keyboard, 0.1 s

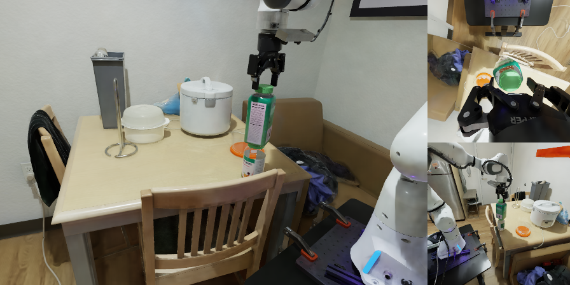R 173 184 833, 2 100 -2, -76 0 -65, 88. Camera 531, 2 42 91, 100 -5 0

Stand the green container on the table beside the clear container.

-
